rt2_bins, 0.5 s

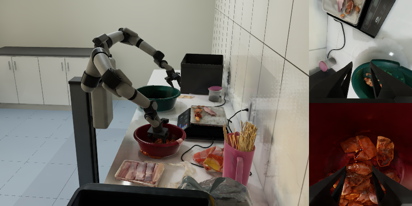R 355 -170 29, 10 26 -96, 93 -36 0, 63. L 428 331 209, 39 -1 -92, -85 -38 -36, 44. Camera 497 -1749 847, -10 93 -34, 99 11 0

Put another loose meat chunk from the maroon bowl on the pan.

0 163 147 197 131 114 123 85 128 128 128 128 128 128 126
